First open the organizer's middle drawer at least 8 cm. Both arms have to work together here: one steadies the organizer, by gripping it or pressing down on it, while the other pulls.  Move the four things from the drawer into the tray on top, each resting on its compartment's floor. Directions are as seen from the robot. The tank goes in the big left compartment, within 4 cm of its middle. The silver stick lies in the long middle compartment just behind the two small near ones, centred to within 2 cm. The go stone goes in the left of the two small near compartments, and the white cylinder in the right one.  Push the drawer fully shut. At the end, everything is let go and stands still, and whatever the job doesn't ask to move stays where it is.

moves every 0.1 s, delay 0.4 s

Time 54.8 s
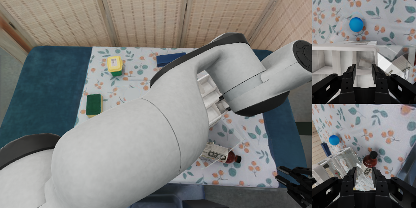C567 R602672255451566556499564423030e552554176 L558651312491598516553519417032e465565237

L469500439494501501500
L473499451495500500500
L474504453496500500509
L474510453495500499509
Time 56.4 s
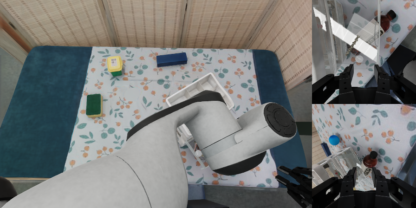C567 R602672255451566556499564423030e552554176 L546667273491600500550505414041e455555223

L493515498
L493512498
L492512499
L492512499
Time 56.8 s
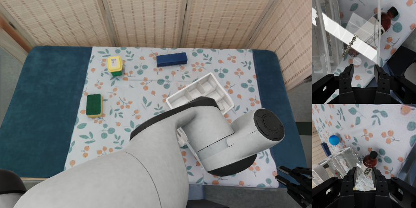C567 R602672255451566556499564423030e552554176 L545674273491600499551504414041e456556224

L492513499
L492511499
L492509499
L492506499
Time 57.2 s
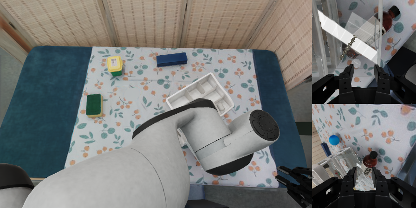C567 R602672255451566556499564423030e552554176 L545677273492600498551503414041e457557226

L492504500
L492503500
L492503500
L493502499
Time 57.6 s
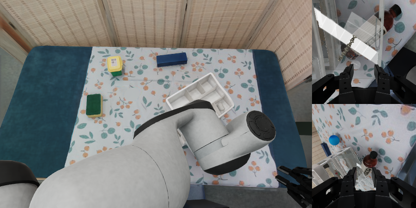C567 R602672255451566556499564423030e552554176 L545679273492600498552502414041e458557227

L494500499
L496498499
L498497500
L498496500
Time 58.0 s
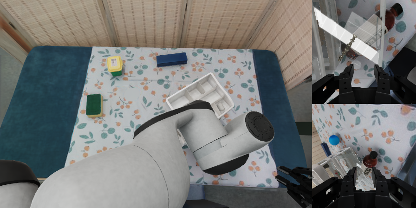C567 R602672255451566556499564423030e552554176 L544680273492600498551503414041e458557227

L498496500
L498496499
L498497499
L499498499
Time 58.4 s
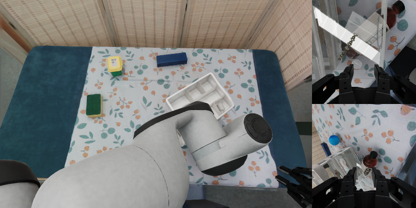C567 R602672255451566556499564423030e552554176 L544681273491600499551504414041e458557227

hold
hold
hold
hold
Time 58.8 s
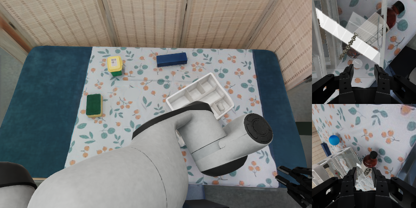C567 R602672255451566556499564423030e552554176 L543680273491600499551504414041e457557226

L499506501
L497511502
L495516503
L495520504
L497521504
L499520504
L501519504
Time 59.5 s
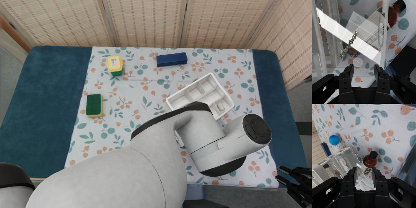C567 R602672255451566556499564423030e552554176 L542681273491600499551504414041e457557226

L502519505
L503516505
L503516505
L503516504
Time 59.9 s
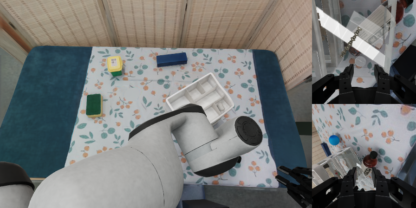C567 R602672255451566556499564423030e552554176 L539684273491600500551505414041e457557226

L504514504
L503515504
L502516504
L503515504
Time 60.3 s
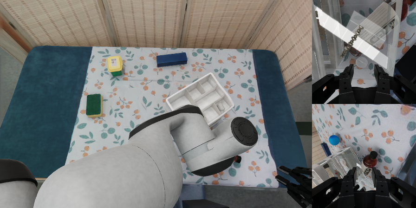C567 R602672255451566556499564423030e552554176 L538687274491600500551505414041e458557227

L503513504
L504512503
L504510503
L504510503
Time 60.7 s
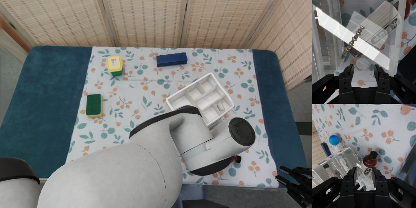C567 R602672255451566556499564423030e552554176 L538688274491600500551505414041e458558228

L504510503
L504509503
L504506503
L504502503
L504499503
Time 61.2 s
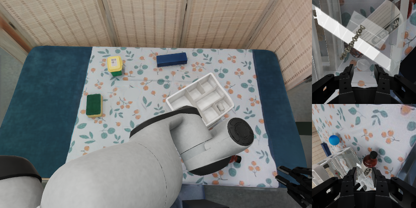C567 R602672255451566556499564423030e552554176 L538690274491600500551505414041e459558228

L504498502
L502499501
hold
hold
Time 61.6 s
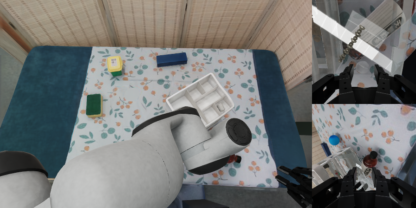C567 R602672255451566556499564423030e552554176 L538692274491600499551504414041e460559230

L499499498
L499499498
L499499498
L499499499
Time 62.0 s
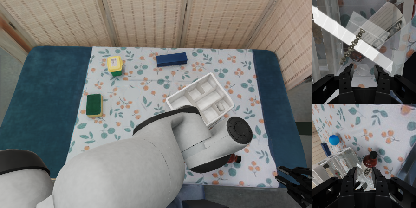C567 R602672255451566556499564423030e552554176 L539692275491600499551504414041e460560230

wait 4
L500499500500500499460
L500499500500500499460
L500499500500500499461
L499499500500500500476
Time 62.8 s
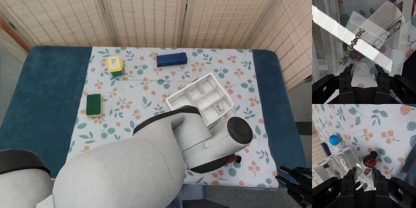C567 R602672255451566556499564423030e552554176 L539692275491600499551504414041e460560230

L499499500500500500476
L499500500500500500476
hold
hold
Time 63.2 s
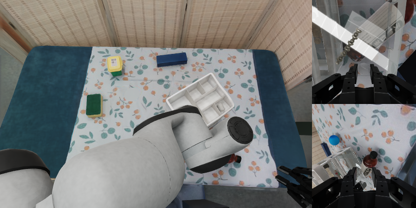C567 R602672255451566556499564423030e552554176 L539692275491600499551504414024e460560230

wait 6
L502494499
L505489498
L509482497
L512475495
L515465494
L516457493
L517447496500499499490
L518440500501498498490
